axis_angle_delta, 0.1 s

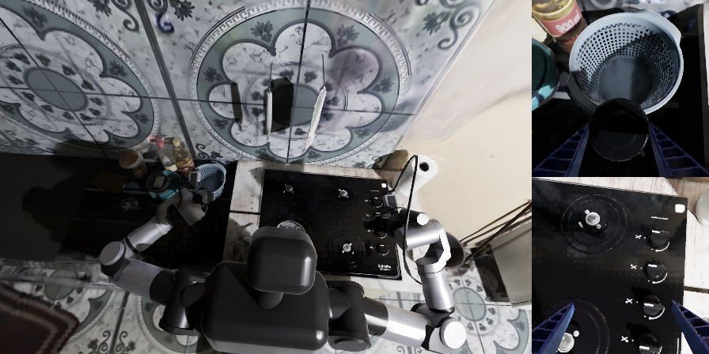R 357 -410 245, 57 9 -82, 17 -99 0, 103. L 451 319 146, 62 8 -78, 11 -99 -1, 66. Camera -98 5 1267, 51 3 -86, 8 -100 1

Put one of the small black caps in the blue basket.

right position: 0.0 0.0 0.0; rotation: 0.47 -0.69 0.55 0.1
left position: 5.3 -0.8 0.6; rotation: -0.26 0.34 -0.90 2.2; gripper: 5.0
